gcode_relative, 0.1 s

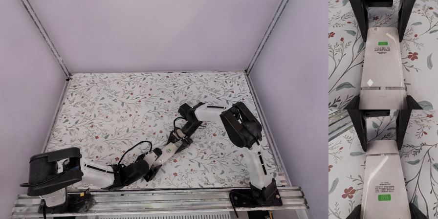R 235 -59 19, -53 64 -56, 77 64 1, 54. L 165 24 23, 53 -61 -59, -76 -64 -2, 54. Camera -116 -2 889, 55 -2 -83, -3 -100 1

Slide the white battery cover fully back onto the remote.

T1 G91 G1 X0.3 Y-0.3 Z0.0 A0.0 B0.0 C0.0 S13.6
T2 G91 G1 X1.2 Y-1.5 Z0.1 A0.0 B0.0 C0.0 S13.3
